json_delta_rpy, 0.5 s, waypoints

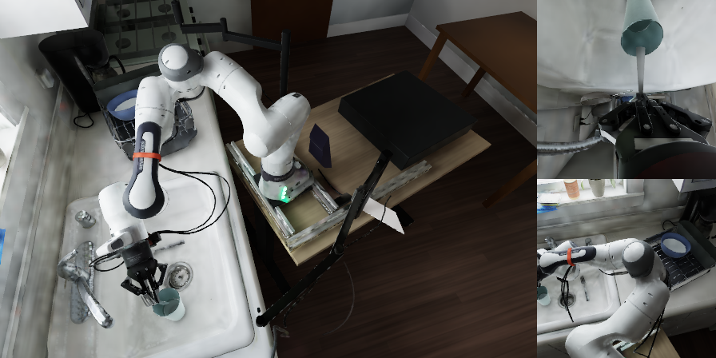R 529 224 66, 6 86 -50, -100 8 1, 10. Camera 336 534 922, -28 -49 -82, -87 49 0

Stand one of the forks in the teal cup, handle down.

{"arm": {"position": {"x": 2.6, "y": 1.2, "z": -75.1}, "rotation": {"roll": 0.5, "pitch": -0.4, "yaw": -0.2}, "grip": 0.00}}
